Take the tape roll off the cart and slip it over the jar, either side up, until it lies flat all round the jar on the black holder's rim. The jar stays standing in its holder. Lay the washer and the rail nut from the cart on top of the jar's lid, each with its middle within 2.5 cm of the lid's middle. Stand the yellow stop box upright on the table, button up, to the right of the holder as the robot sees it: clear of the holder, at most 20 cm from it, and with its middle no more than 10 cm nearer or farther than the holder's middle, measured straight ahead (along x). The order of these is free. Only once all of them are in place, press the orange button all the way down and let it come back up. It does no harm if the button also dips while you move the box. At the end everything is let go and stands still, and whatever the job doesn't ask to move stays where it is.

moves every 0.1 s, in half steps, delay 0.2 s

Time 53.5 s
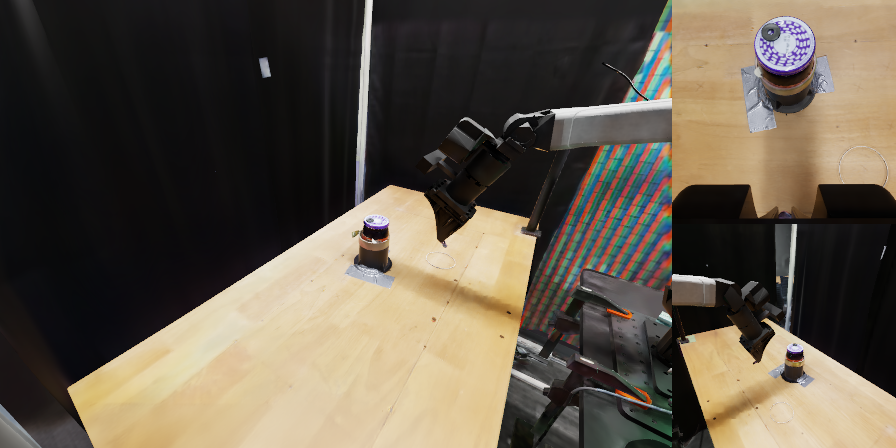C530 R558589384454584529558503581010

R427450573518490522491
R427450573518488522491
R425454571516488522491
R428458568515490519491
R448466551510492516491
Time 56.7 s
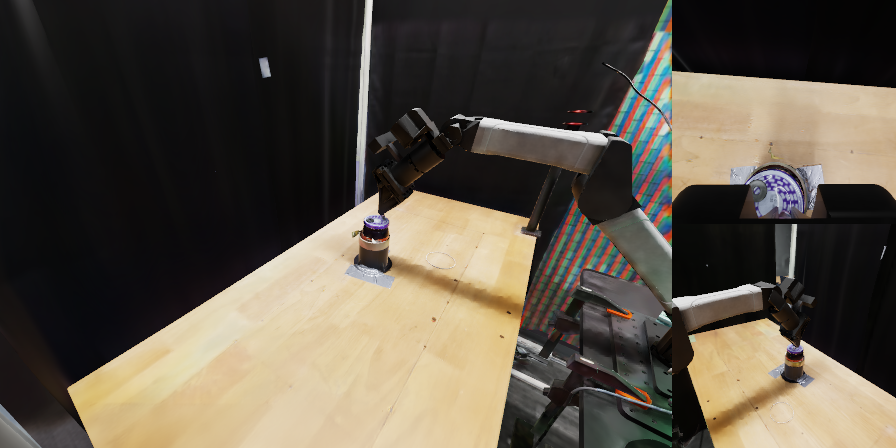C530 R531587407440573534551501586010

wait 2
R499498497500500500514
R499498497500500500511
R500496500500500500511
R500496500
R499492502
R497490501
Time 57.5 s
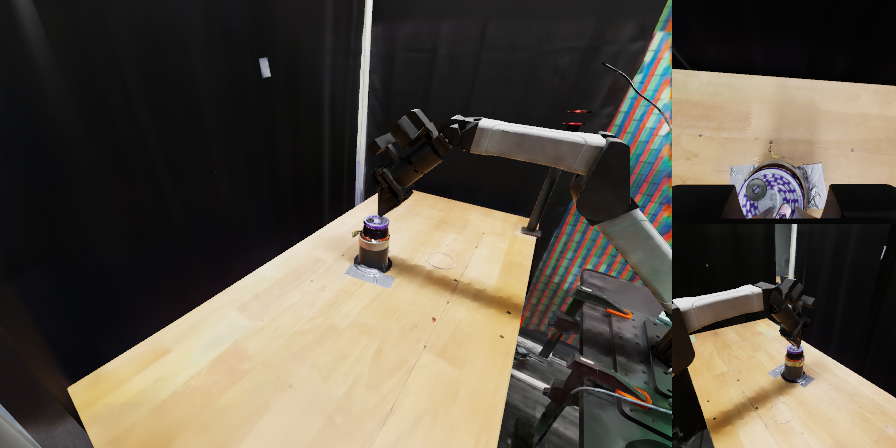C530 R532588407441573534551501586020

R509468497505502506500
R522446490507502511500
R548444486507506511500
R567424486508510513500
R581424488508516513500
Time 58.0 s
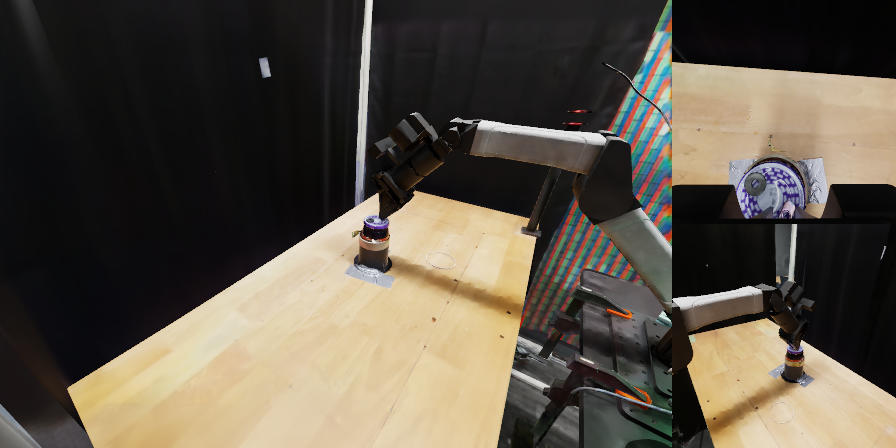C530 R536590404443576532551501586020

R581430502511520518500
R587442511512524516500
R591452516510528514500
R589456517510528514500
R588458513510528514500
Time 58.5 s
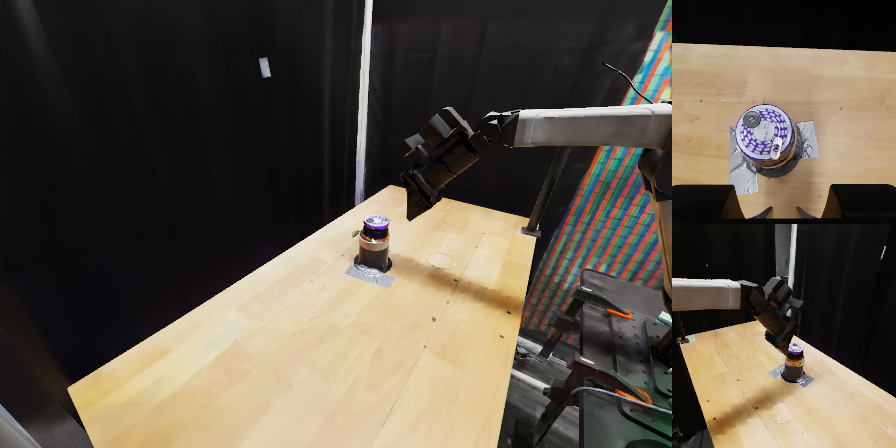C530 R554586399446577535556502583020

R591458512510528514500
R591460512511528512500
R593462510511528512500
R594466509509528511500
R594470507510528509500
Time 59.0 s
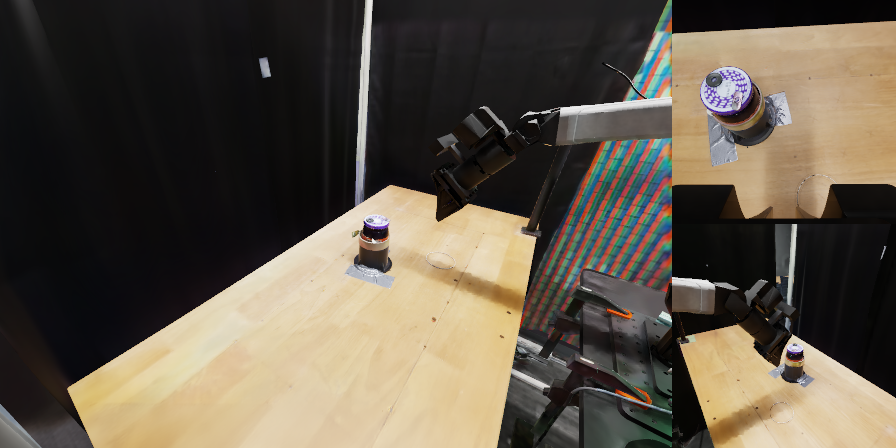C530 R569586398451577540565502576020

R595474505510528509500
R597476503508528507500
R597480503508528507500
R599482504508528507500
R603488499507528504500
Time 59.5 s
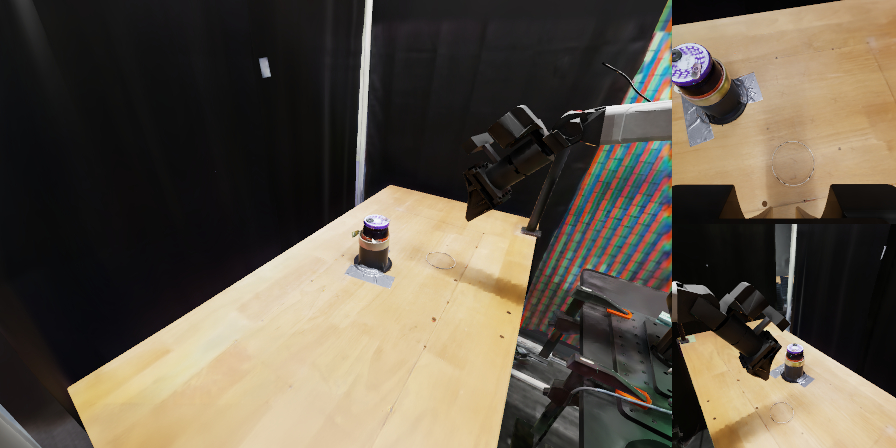C530 R589584397456577547575502567020

R604490495506526502500
R603492493504526501500
R607498487503526499500
R610502484501524498500
R608506482501524498500
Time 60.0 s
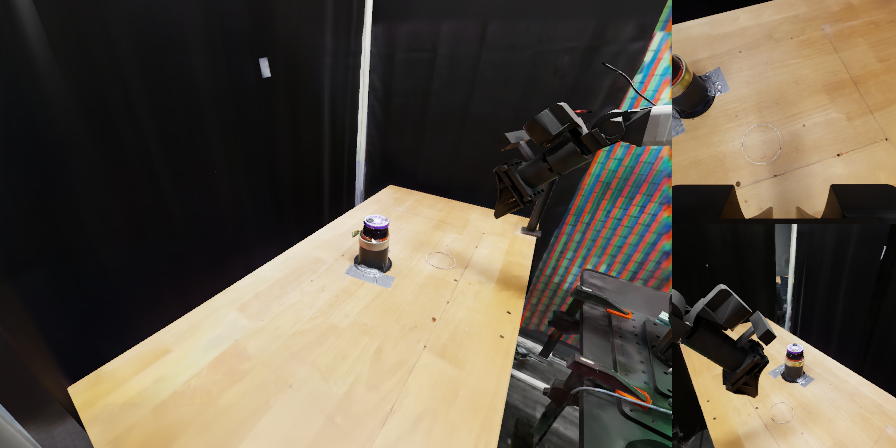C530 R604583397462576553582502557020

R607508479499522497500
R605508479499520497500
R601510477499518497500
R600512477499516497500
R596514476499516497500
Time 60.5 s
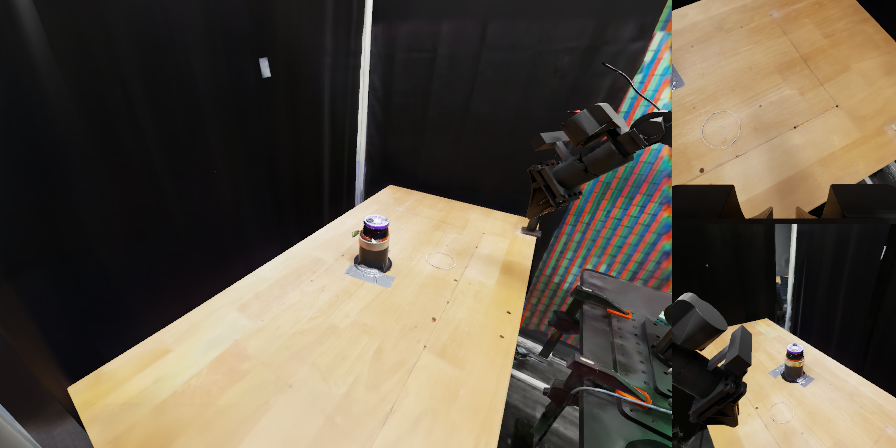C530 R626583396473577558591502540020

R596516476499516497500
R594516475499516497500
R592518474499516497500
R589516476498516499500
R588518473500516500500
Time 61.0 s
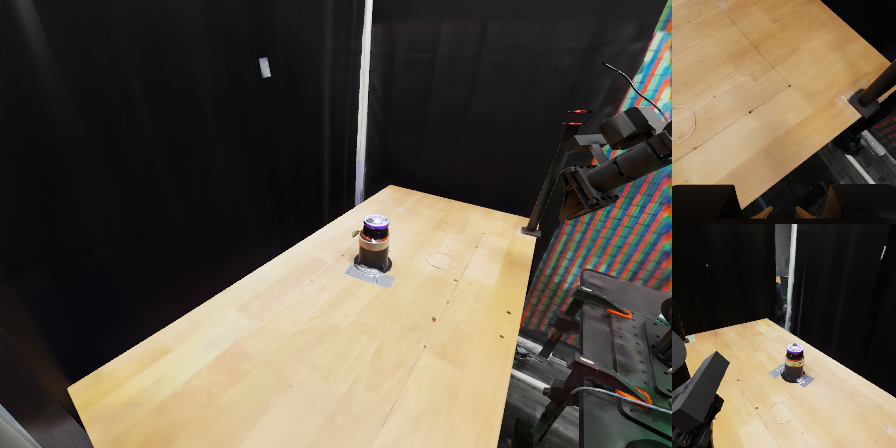C530 R644585394482578561596501527020

R586518473500516500500
R582518471501514498500
R580518471501514498500
R580520471501516498500
R579520468503518499500
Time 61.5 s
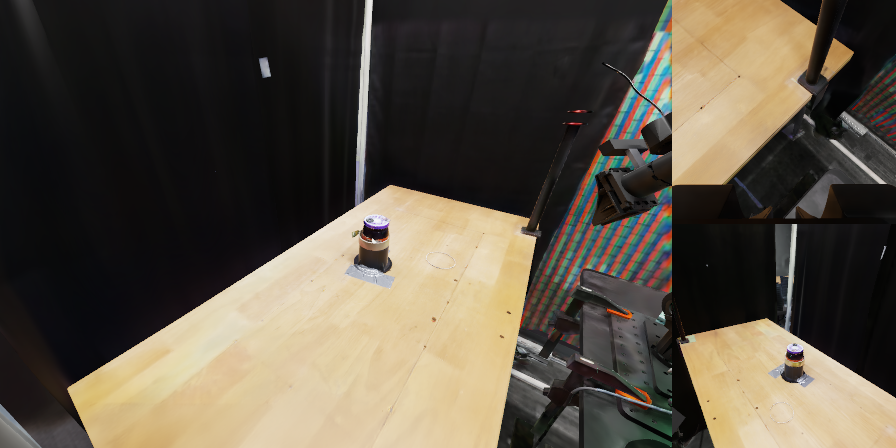C530 R665587392493578562600502509020

R577518463503518499500
R573518460503518499500
R569516455503518499500
R566518450503518499500
R562520442503518499500
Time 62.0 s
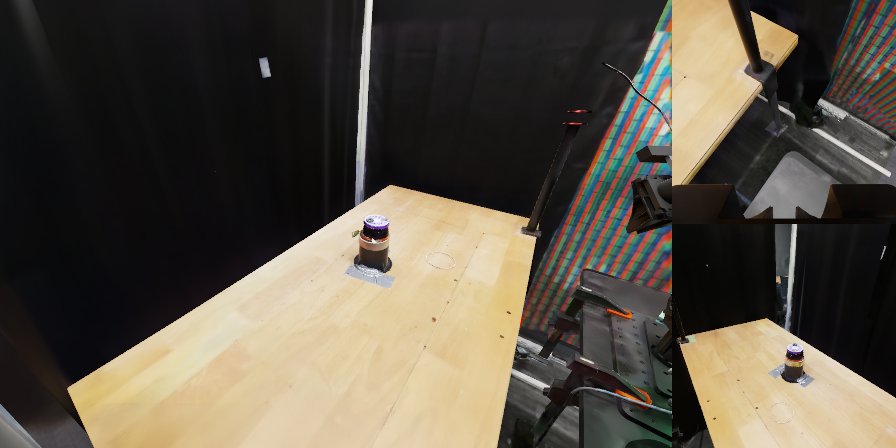C530 R681589387503579562600502493020

R559520439503520499500
R554518435503520499500
R550518434503520497500
R545518430503520497500
R541520429503518497500
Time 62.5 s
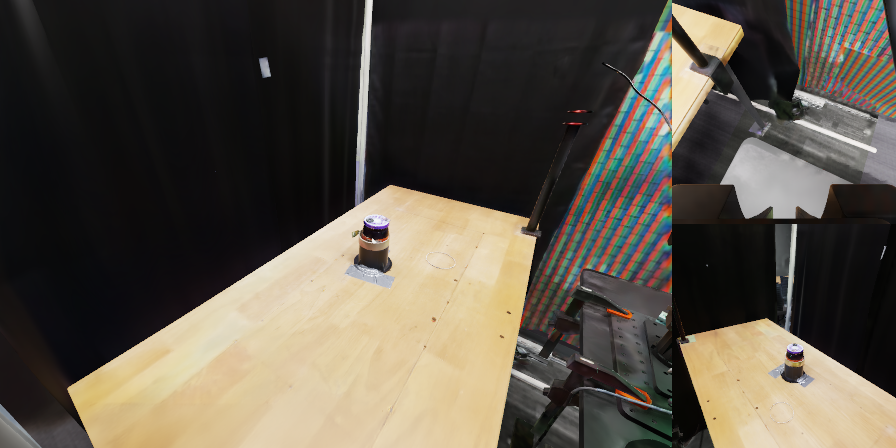C530 R698592374516579560596503471020

R536520425501520498500
R532520424501520498500
R514516448501510498500
R507518452501508498500
R503520457500508500500
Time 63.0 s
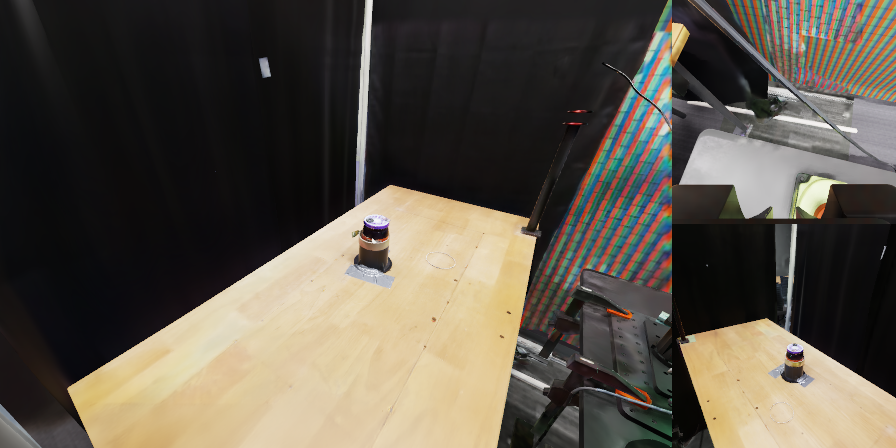C530 R707593361526578557590502456020

R505520451500512500500
R501518463500508500500
R497518470500506500500
R494520473500506500500
R492520472499506502500
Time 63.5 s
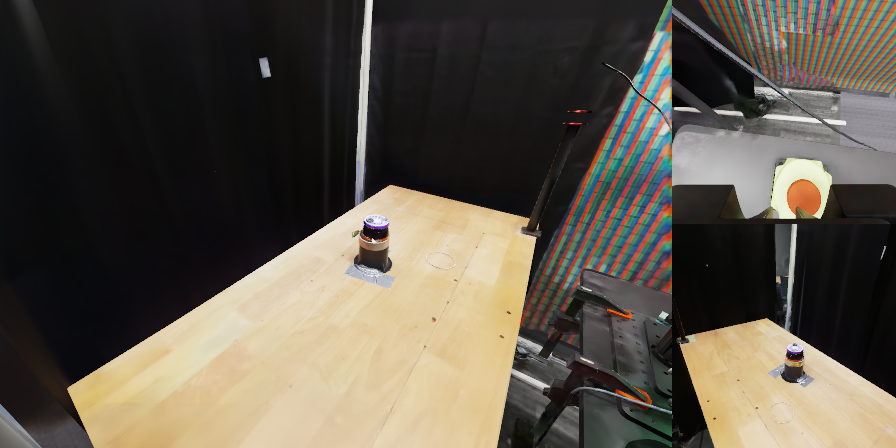C530 R711594354531577555586501450020

R491518474499506502500
R492516479
R492516479502504501500
R492518479501504503500
R493518483501504503500
